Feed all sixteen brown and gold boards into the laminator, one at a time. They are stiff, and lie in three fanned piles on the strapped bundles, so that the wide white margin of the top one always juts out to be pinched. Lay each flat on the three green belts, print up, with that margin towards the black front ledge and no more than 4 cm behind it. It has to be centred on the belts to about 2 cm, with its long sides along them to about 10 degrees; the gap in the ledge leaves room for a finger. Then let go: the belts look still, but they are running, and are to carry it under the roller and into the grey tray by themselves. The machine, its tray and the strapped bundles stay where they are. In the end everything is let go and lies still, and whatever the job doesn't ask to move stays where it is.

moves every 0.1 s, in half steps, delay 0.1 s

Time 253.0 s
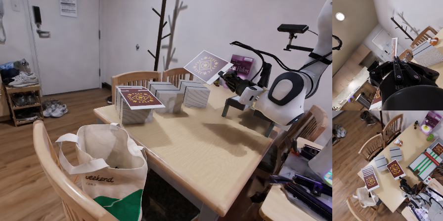C525 R570538455444483581548573548004e645437378

R503470512496514506497
R501472512496514506497
R499472512498512506497
R499472512498512506497
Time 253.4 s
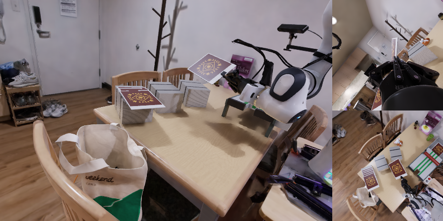C525 R574538456451488586550578539004e650435381

R499472512498512506497
R496472510500510504497
R490470507504506504497
R484468507506504502497
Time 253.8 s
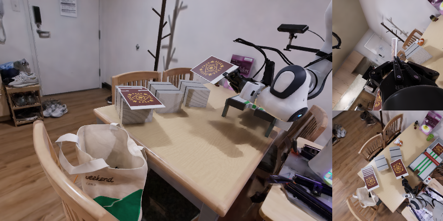C525 R576538457455491589550580533004e653435382

R482470507508502502497
R480470507508502500497
R480470507508500500497
R480470507508500502497
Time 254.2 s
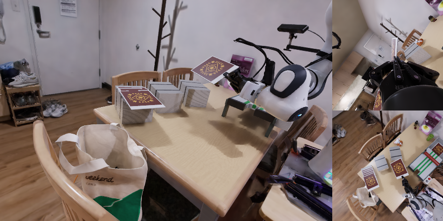C525 R576538457456491590550580533004e653435382

R484474505508500502497
R490480504506500502497
R496490502
R498496500
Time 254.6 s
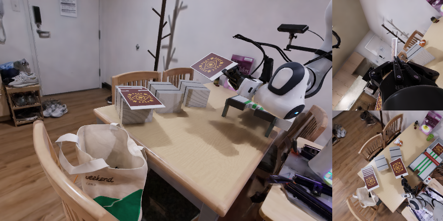C525 R574535458457489589550580534004e654435382

hold
hold
hold
R518508505492512504497
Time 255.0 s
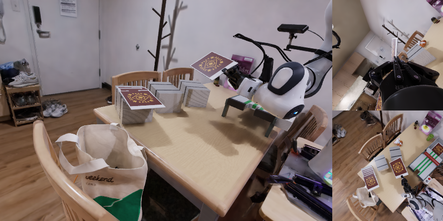C525 R574534458457488589550580535004e654435382

R535512512482524509497
R551518517475534515497
R553522517469538519497
R555530515467540520497
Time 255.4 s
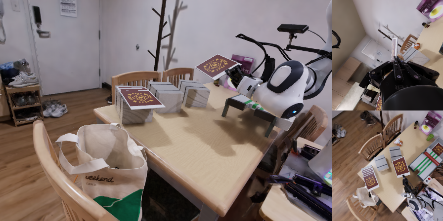C525 R581535460471493595550584522004e655435382

R555534515467542522497
R555536513471542525497
R553538513473544527497
R554542511477544527497
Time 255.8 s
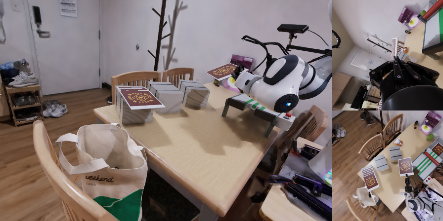C525 R591539462494504600545590499004e656434383

R554544511481546525497
R553546513487548525497
R553548515493548524497
R553550517499550524497
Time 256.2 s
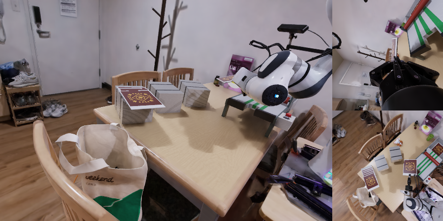C525 R601544463517513598533593482004e652435381

R553552521503550522497
R555554523509550520497
R557554527513550521497
R561558529519550519497
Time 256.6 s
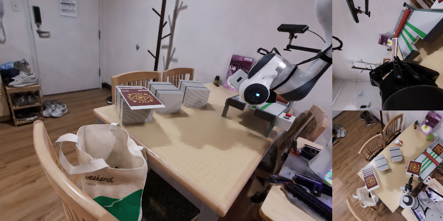C525 R611551463541515590519595476004e640439375

R560560533525548519497
R562564535529544517497e361586477
R562568537533542516497e360598489
R543556530527530511497
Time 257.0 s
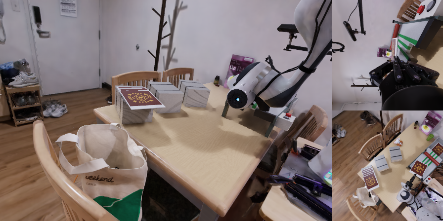C525 R622558466561509579507598483004e625447371

R540562534526522509497
R538566536526518507497
R542568538524518509497
R532556534520514507497
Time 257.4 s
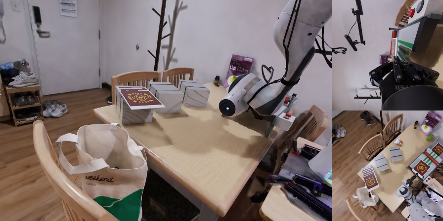C525 R630565469569502572503600494004e612457371

R524554533514508507497
R517550531510504506497
R513550527506502506497
R513546525504502506497
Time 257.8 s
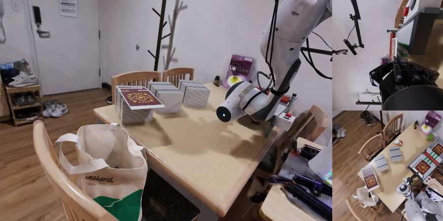C525 R633569473571499570503600498004e606464372

R509538518504500506497
R507534516504500506497
R505532514504500506497
R503534514502500506497
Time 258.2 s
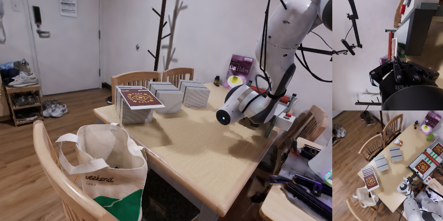C525 R634573474571498570504600499004e603468373

R505536514502502508497
R505536514502502508497
R505532514504502508497
R506526510504502506497
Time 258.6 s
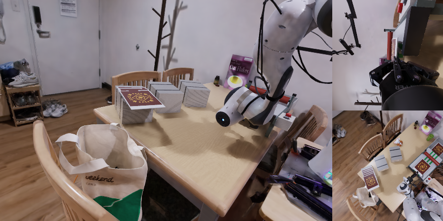C525 R635575475571499571504600498004e601470374

R504522508502502506497
R504520506502502506497
R504518506502502508497
R504518506502502508497
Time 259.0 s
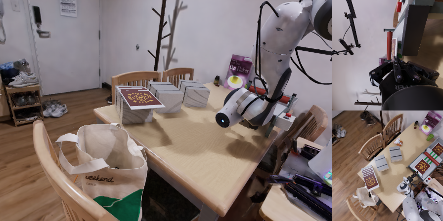C525 R635577476571498570503600499004e600471374

R504516506502502506497
R502510504
R500506502
hold
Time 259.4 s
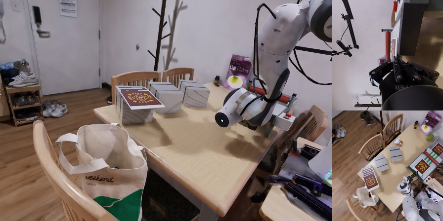C525 R635578477572500570501600499004e600472375

hold
hold
hold
hold
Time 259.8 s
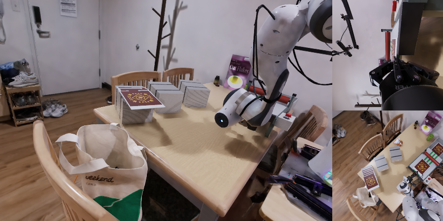C525 R635579477572500570501600500004e600473375

hold
hold
hold
hold
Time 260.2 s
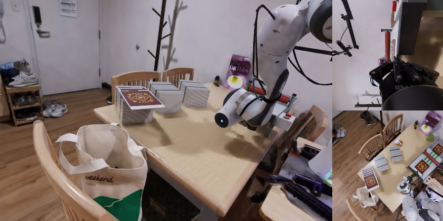C525 R635579477572500570501600500004e600473375

hold
hold
R500498500500500500527
R500498500500500500527
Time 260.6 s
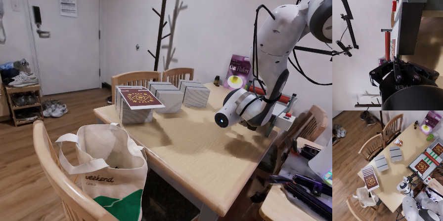C525 R635579477572500570501600500006e600473375

R500498500500500500525
R500498500500500500516
R500498500500500500508
hold
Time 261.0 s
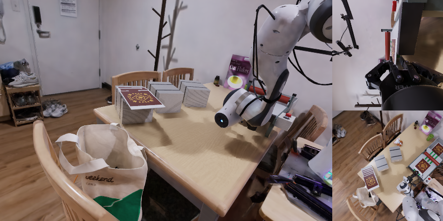C525 R635579477572500570501600500031e600473375

hold
hold
hold
hold
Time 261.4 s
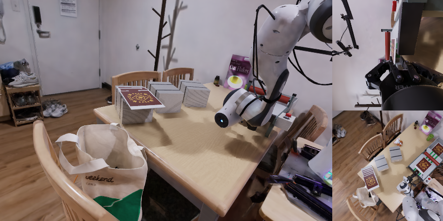C525 R635579477572500570501600500031e600473375

hold
hold
hold
hold
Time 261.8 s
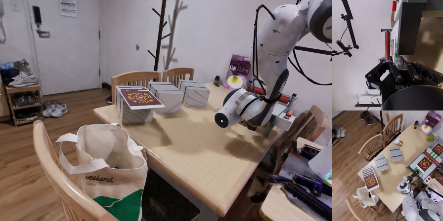C525 R635579477572500570501600500031e600473375

hold
hold
hold
hold
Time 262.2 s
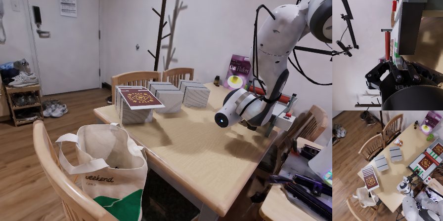C525 R635579477572500570501600500031e600473375

hold
hold
hold
hold
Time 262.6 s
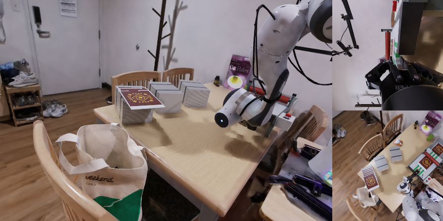C525 R635579477572500570501600500031e600473375

hold
hold
hold
hold
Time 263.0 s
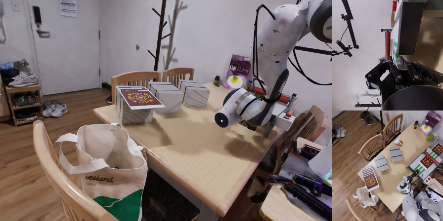C525 R635579477572500570501600500031e600473375

hold
hold
hold
R491492488
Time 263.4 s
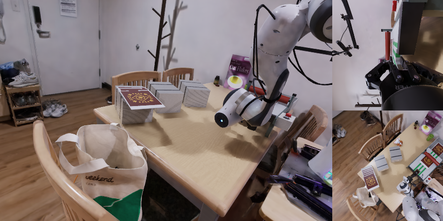C525 R635579477572500570501600500031e600472375

R481486477
R468466462
R458450450
R447442445498496498500
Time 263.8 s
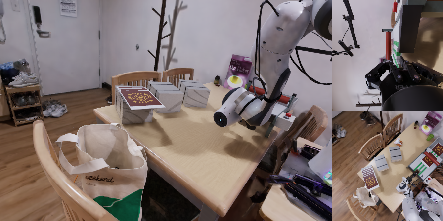C525 R632576474571500570500600500031e601470373

R441442445498492498500
R436448449498488500500
R434452453500484500500
R430460455500482500500
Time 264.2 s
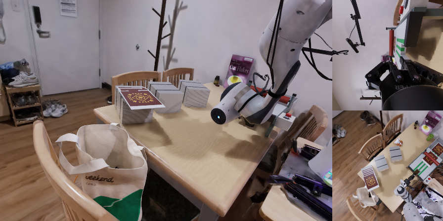C525 R621568466567500574500600500031e607463367

R424464458500478498500
R420468460500476498500
R416470464500472496500
R411472468502472496500
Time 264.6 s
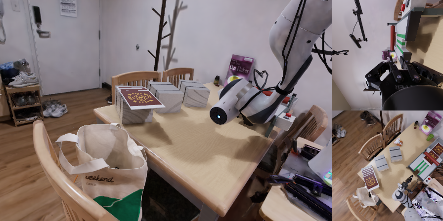C525 R610564459560501580498600500031e611459363

R407474467502472496500
R403476467502472498500e516486495
R399478467502470498500e512488495
R399480467502470498500
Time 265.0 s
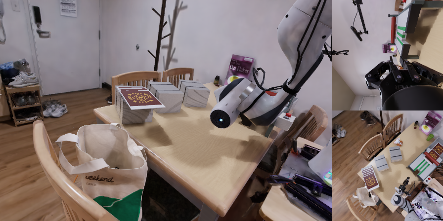C525 R599562454550502586499600499031e614457360

R399482467502472498500
R400484465502472496500
R398488463502472496500
R398490463502472496500
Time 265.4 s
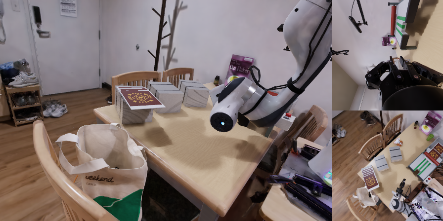C525 R586560448539503592498600498031e615456358

R398492461502472496500
R398494461502472496500
R398498459504472496500
R398502459504472496500
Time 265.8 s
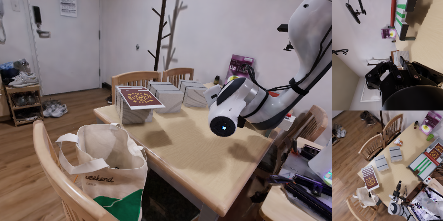C525 R574559442527504596498600496031e616456355

R396506459504470496500
R396512459504470496500
R396516457502470494500
R394524457502470494500
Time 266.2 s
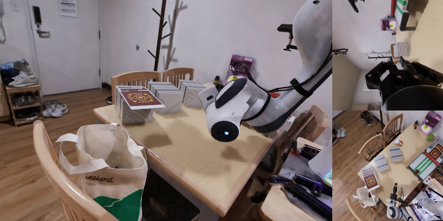C525 R560558434514504599499600496031e616457352

R392526457502470494500
R392530455502470496500e469536486
R392532455502470496500e469538486
R394536455502470496500
